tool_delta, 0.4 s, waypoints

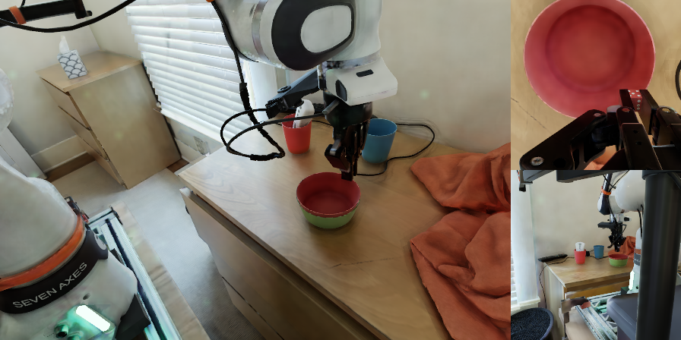R 121 356 417, 4 100 -5, 61 1 79, 14. Camera 442, -10 61 79, 99 16 0

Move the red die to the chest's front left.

R665485499498500489486
